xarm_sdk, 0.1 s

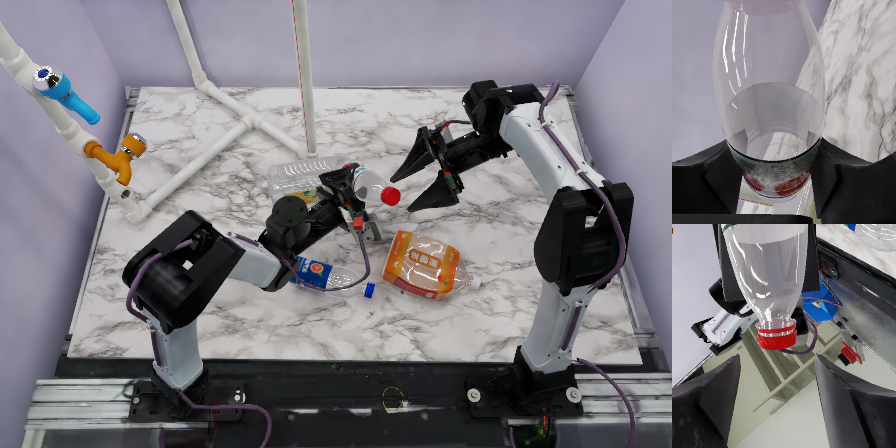R 297 -87 247, -18 88 -45, -42 -48 -77, 62. L 372 -14 169, 61 -79 5, -42 -38 -82, 49. Camera -168 40 957, 49 -1 -87, -1 -100 0
right.set_servo_cartesian([296.8, -86.5, 246.7, -120.1, 27.3, -3.0])
right.set_gripper_position(589)
left.set_servo_cartesian([372.5, -13.9, 168.6, -86.3, -34.5, -144.5])
left.set_gripper_position(470)

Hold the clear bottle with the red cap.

right.set_servo_cartesian([305.7, -98.0, 235.5, -139.7, 23.1, -30.0])
right.set_gripper_position(592)
left.set_servo_cartesian([345.5, 3.2, 119.8, -107.9, -45.5, -127.0])
left.set_gripper_position(70)
